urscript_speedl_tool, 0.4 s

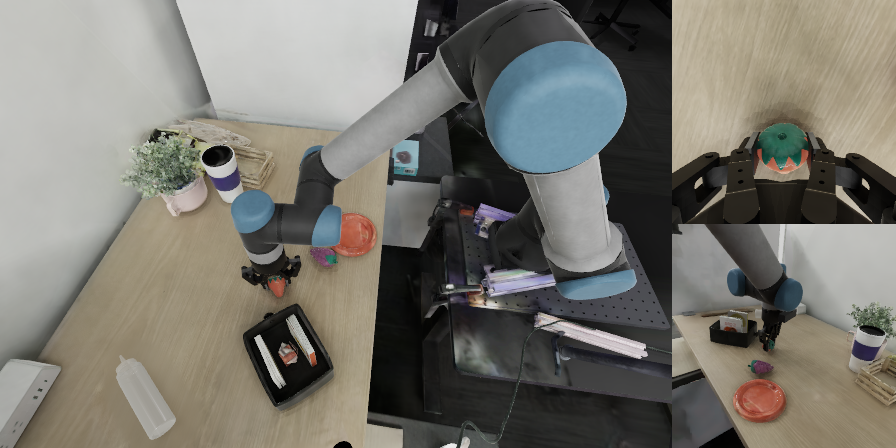R -146 738 360, 1 100 0, 97 -1 23, 39. Camera 766, 0 81 59, 100 0 0

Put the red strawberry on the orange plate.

speedl(in_tool([-0.001, 0.000, -0.044, 0.00, 0.00, 0.00]), a=5)
rq_move(255)
